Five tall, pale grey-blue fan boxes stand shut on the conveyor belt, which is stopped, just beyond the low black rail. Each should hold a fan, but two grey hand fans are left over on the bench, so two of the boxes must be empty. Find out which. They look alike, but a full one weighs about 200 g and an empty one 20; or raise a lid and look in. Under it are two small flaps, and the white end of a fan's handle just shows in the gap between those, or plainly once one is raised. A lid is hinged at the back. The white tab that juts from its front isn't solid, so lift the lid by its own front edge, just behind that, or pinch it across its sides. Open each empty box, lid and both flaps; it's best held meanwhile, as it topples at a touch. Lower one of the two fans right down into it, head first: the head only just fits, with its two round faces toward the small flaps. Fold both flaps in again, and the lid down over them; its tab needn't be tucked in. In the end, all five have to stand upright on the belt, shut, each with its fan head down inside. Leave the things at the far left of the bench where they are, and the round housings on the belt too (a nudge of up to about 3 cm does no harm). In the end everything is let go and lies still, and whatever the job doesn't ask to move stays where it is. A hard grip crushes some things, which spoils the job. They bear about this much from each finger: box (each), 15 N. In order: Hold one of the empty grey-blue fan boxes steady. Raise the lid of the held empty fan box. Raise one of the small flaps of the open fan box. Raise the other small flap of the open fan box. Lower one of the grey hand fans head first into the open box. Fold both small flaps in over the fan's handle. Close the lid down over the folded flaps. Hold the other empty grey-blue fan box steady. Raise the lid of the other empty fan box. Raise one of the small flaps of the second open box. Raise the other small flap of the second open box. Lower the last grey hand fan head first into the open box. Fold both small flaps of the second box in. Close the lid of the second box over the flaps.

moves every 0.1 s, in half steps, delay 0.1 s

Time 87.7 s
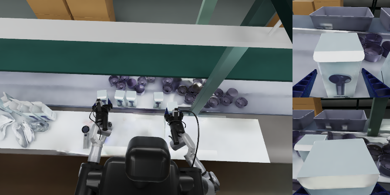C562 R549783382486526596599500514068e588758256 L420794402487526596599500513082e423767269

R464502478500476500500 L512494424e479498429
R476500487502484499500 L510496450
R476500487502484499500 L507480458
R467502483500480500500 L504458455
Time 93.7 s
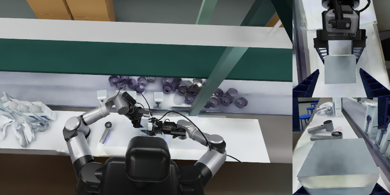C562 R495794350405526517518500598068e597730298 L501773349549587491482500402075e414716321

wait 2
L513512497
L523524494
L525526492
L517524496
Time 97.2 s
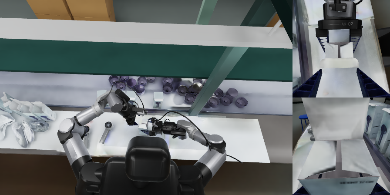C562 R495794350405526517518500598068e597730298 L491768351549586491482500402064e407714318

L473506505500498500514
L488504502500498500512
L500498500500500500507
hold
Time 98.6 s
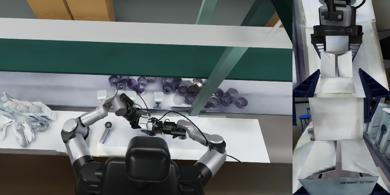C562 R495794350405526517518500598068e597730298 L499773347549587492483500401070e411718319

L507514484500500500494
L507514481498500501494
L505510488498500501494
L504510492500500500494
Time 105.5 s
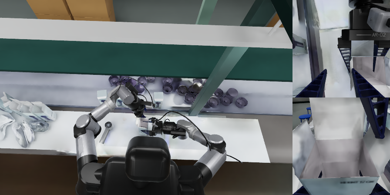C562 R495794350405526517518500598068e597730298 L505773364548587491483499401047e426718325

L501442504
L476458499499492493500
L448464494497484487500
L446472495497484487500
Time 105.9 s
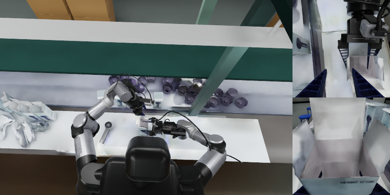C562 R495794350405526517518500598068e597730298 L500762364553585493488499401047e421716324

L448488491497486487500
L437498490496482485500
L435504491496480485500
L437504490496480485500
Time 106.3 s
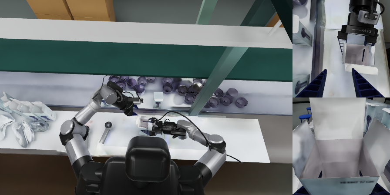C562 R495794350405526517518500598068e597730298 L488761362562579498500498400047e406718316

L433504488494480484500
L437506490494480487500
R500494503500506500500 L439512486497480490500
R500488506500514500500 L435514482498476488500
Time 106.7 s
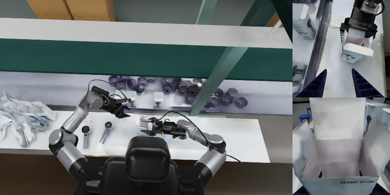C562 R495794351405526519520500598068e598730297 L476761360569572505513494401047e393721304

R501484504501514502500 L436518480497478490500
R501490504501518502500 L443524475496478493500
R503496510500524500500 L443530472499474496500
R502498506498524501500 L447530471497476497500
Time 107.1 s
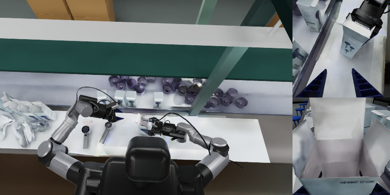C562 R496792353409526532533500594068e600732292 L463765356572568517530492405047e383721289

R501498507501524502500 L449534467497478500500
R502500509500526500500 L450538466498474501500
R500498506498524501500 L455540465498476501500
R499496508500524503500 L455538462498476501500
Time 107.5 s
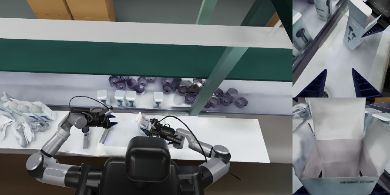C562 R496792355416527548549499587068e601739283 L453772351568568528546491412047e377719273

R501496510500526503500 L451540463498474501500
R502496509500524503500 L456538464498478501500
R502498509501524502500 L456538464498476501504
R503500510500526500500 L454540463498474501500
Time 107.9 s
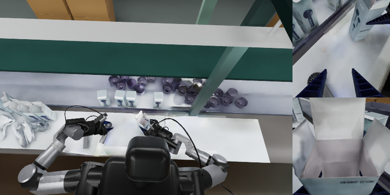C562 R497792357426526562564499577068e597749273 L444779345561568540561492421048e375717259

R503498510498524501500 L456538464497476500500
R503496510501524502500 L455536465497476500500
R506498510500526500500 L452540465498474501500
R505500509498526501500 L458538465498476501500
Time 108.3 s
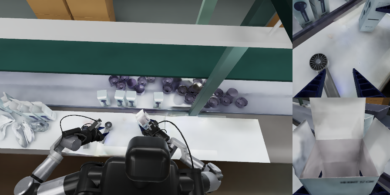C562 R497792359438526574576500564068e588758262 L434788338552569550574492433050e376717245

R506498510500526500500e435538445 L459536464498476501500
R505502509500526500500 L454538463498474501500
R505502509501524502500 L458536465499476498500
R506502508500524500500 L459536464500476500505
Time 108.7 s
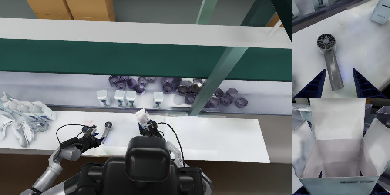C562 R497791361451525584586500550068e575765252 L425795331543570558584492447050e381718233

R509506508497522500500 L459538461503476503505
R505504506498518501500 L471536462501478502500
R507504505500512500500 L484524474500486500500
R504508502 L496516477504492502500
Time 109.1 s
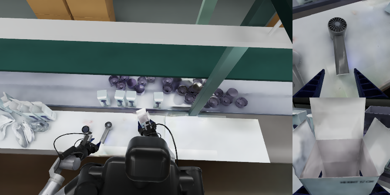C562 R498791362462525589592500539068e565767247 L418801325533569564591495459055e387721222

R506506500e511500509 L499516474505492503500
R503504500e516498513 L504518473504494502500
L505512481504496502500
L501512483503496503500
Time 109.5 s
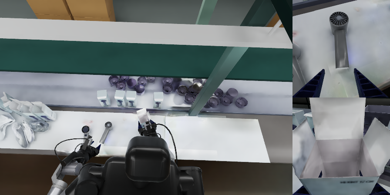C562 R498791362463525589592500539068e565767247 L418804321528567568593499463055e392723217

L503508485
L504504492501498502500
R502506499e515498511 L502502496e509504492
R502508499e515498511 L503500497
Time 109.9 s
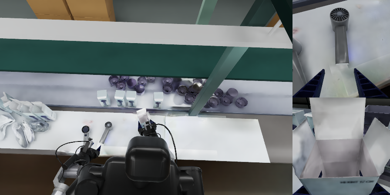C562 R498792362463525589592501538068e565767248 L417805319526567569594501465055e395724214

R499510498
R498510501
R498508501
hold
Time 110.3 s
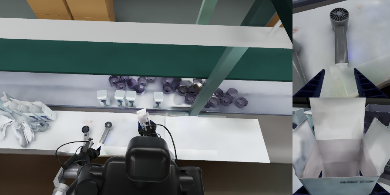C562 R498794362463526589592500539068e566767248 L418805319526567569594500465055e395724214

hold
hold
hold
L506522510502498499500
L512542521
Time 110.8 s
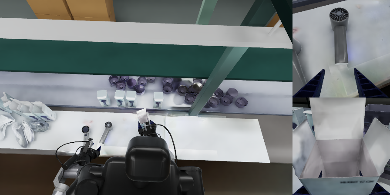C562 R498794362463525589592500539068e566767248 L418806320526567569594500465055e396725214

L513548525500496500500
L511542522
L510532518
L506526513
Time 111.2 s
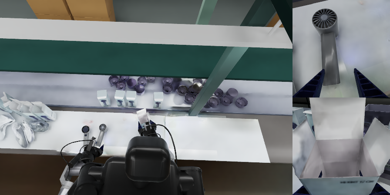C562 R498794362463525589592500539068e566767248 L421815324525567570594500467055e400735217

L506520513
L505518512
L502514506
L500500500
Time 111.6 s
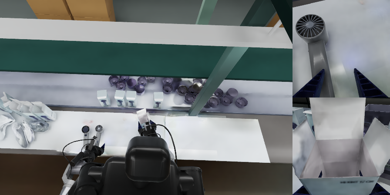C562 R498794362463525589592500539068e566767248 L421816326525566571594501467055e400738218

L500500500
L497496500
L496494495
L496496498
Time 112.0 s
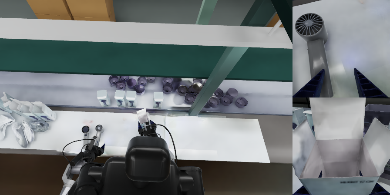C562 R498794362463525589592500539068e566767248 L421816325525567570594500466055e401737218

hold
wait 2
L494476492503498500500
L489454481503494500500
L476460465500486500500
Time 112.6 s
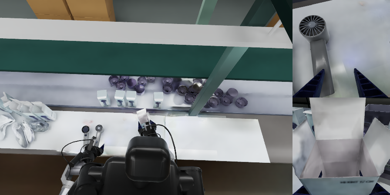C562 R498794362463525589592500539068e566767248 L420811323523566571595501468055e402734215

L469476463500482500500
L469486466500482500500
L475488474500486500500
L479490478500490500500
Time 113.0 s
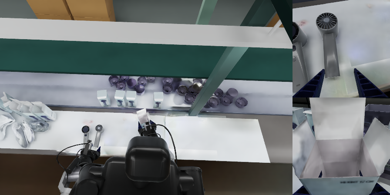C562 R498794362463525589592500539068e566767248 L414807317515566573598500479055e406729207

L483492483500490500500
L487494485499492498500
L490494488499494498500
L492496491
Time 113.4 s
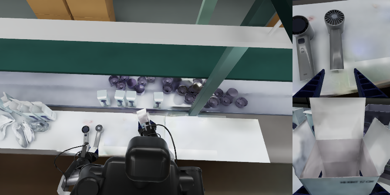C562 R498794362463525589592500539068e566767248 L412806314512567574599500485055e409727204

L494496492500496500500
L494496492500494500500
L491496492
L492498491500496500500
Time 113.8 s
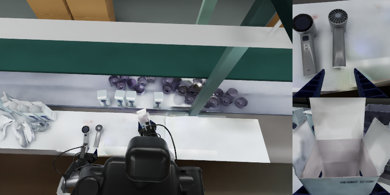C562 R498794362463525589592500539068e566767248 L410805312509566574599499488055e410725203

L495498494
hold
hold
hold
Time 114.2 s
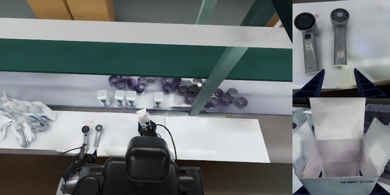C562 R498794362463525589592500539068e566767248 L410805311509566574599500489055e411726203

hold
L501524510503500500500
L502546522507500499500
L505556525507500499500
L504550520506502498500
L504540515
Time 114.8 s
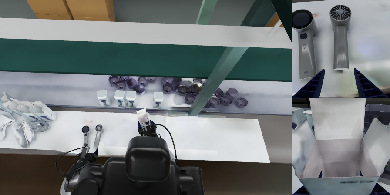C562 R498794362463525589592500539068e566767248 L410814316509562578599500489055e410731206

L502532512503500500500
L504524515
L503520513
L502514509
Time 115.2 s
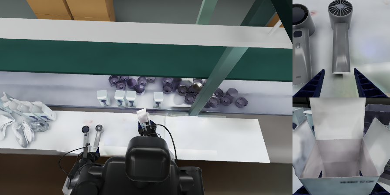C562 R498794362463525589592500539068e566767248 L410819319509561579599500489055e409735210

L504512507
L504510507
L504510507
L504510507
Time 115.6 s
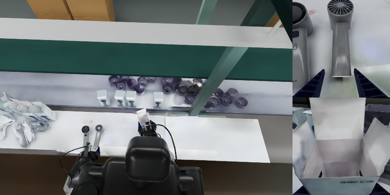C562 R498794362463525589592500539068e566767248 L410820320509561579599500489055e409738211

L504510507
L504510507
L501508504
L501504502
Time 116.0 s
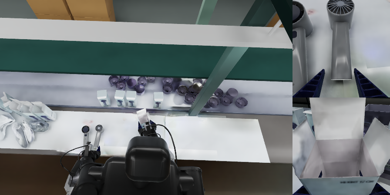C562 R498794362463525589592500539068e566767248 L410822321509561579599500489055e409739212

hold
L503502500500502500460
L503502500500502500460
L503502500500500500460
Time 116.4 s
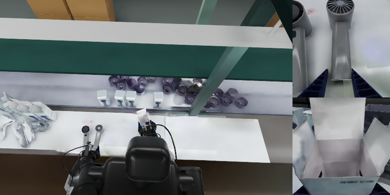C562 R498794362463525589592500539068e566767248 L411822321509561579599500488036e409739212

L501502502500500500465
L500500500500500500465
L500500500500502500465
hold
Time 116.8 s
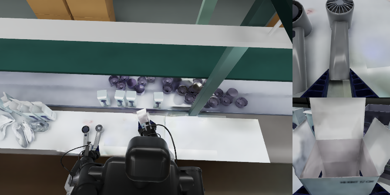C562 R498794362463525589592500539068e566767248 L411822321509561579599500488036e409739213

hold
hold
hold
L502468512494502492490
L504436523488504486490
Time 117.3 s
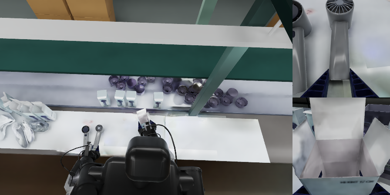C562 R498794362463525589592500539068e566767248 L411821321511563577599497488036e407739213

L508410535486498480490
L515406534484492474490
L521410537485486476490
L523420533485484476490
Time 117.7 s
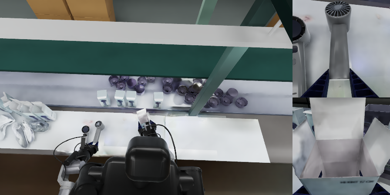C562 R498794362463525589592500539068e566767248 L414805327519571568598479495035e403738217

L526426531485482476490
L523426530485482476490
L526426531485482476490
L524426529485484476490
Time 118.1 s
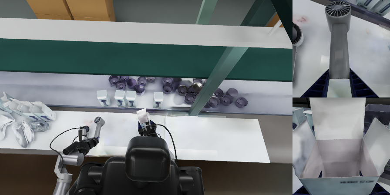C562 R498794362463525589592500539068e566767248 L419791331523575561591461514036e397740225

L524426529485484476490
L523428530484482477490
L524428529484482477490
L524428529485482476490
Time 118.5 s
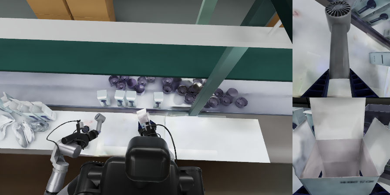C562 R498794362463525589592500539068e566767248 L425778336530579554579448532036e389740239

L523430528484480477490e473492577
L525432526484480477490e476490577
L530434527484480477490
L532438526484480477490
